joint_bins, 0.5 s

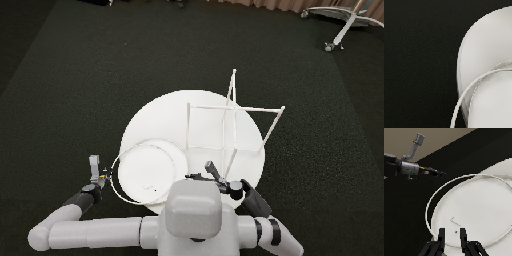R joints -13 37 -26 -128 40 32 22, 276 52 249, 29 91 -29, 84 -39 -39, 21. L joints -77 92 129 -96 -91 -10 6, 384 520 103, 74 6 -67, 9 -100 1, 22. Camera -93 19 1376, 51 0 -86, 0 -100 0

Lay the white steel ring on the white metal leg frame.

194 32 93 173 119 211 57 73 128 128 128 128 128 128 128 87
